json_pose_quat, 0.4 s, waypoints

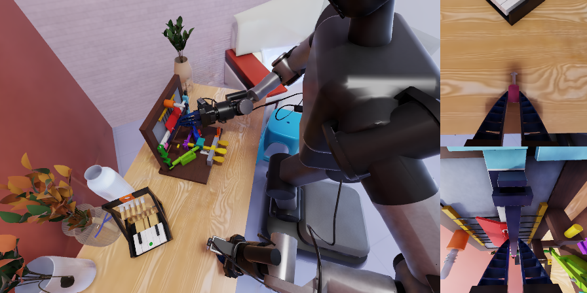R 510 -23 200, 87 50 -1, -2 1 -100, 15. L 237 403 38, 57 -4 -82, -5 -100 1, 19. Camera 220 458 796, 13 -55 -83, -97 -22 -1
{"right": {"position": [0.510, -0.023, 0.200], "rotation": [0.611, -0.614, 0.359, -0.347], "gripper": 0.015}, "left": {"position": [0.237, 0.403, 0.038], "rotation": [0.013, 0.954, -0.020, 0.298], "gripper": 0.019}}

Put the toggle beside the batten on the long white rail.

{"right": {"position": [0.510, -0.026, 0.201], "rotation": [0.612, -0.613, 0.359, -0.347], "gripper": 0.000}, "left": {"rotation": [0.009, 0.953, -0.023, 0.301], "gripper": 0.000}}
